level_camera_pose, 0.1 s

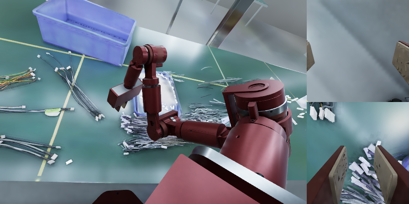R 27 561 372, -7 100 -5, 68 9 73, 25. L -506 805 -176, -40 85 34, 66 1 75, 74. Base. Head -52 62. Camera 654, 25 77 59, 95 -31 0
R507640343493600495568509573025 L373701206460585534566501575074 B500500500 E500500

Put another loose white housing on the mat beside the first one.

R523642355494600496591507541024 E501500
